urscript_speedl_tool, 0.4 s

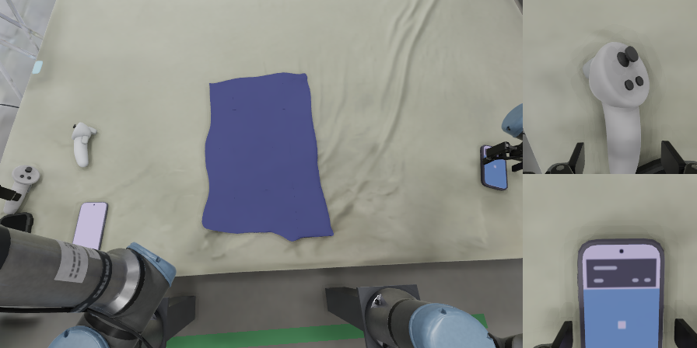R 766 731 310, 0 100 0, 96 0 -28, 88. L -701 700 199, 0 100 0, 96 0 -27, 70. Camera 751, 2 94 35, 100 -2 0

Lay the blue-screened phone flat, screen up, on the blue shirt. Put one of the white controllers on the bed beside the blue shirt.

speedl(in_tool([0.001, -0.001, 0.009, 0.00, 0.00, 0.00]), a=5) # right
rq_move(0) # right
speedl(in_tool([0.000, 0.000, 0.036, 0.00, 0.00, 0.00]), a=5) # left
rq_move(50) # left
